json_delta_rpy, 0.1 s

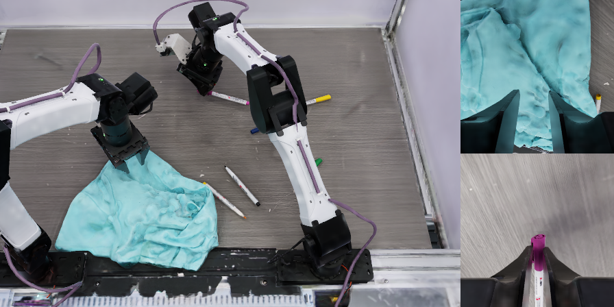R 475 -40 47, 16 40 -90, 95 -30 3, 13. L 216 111 97, 22 8 -97, 59 -81 6, 32. Camera -422 -101 1070, 56 -1 -83, -1 -100 0

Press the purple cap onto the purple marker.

{"right": {"position": {"x": -0.3, "y": 0.4, "z": 0.1}, "grip": 0.00}}
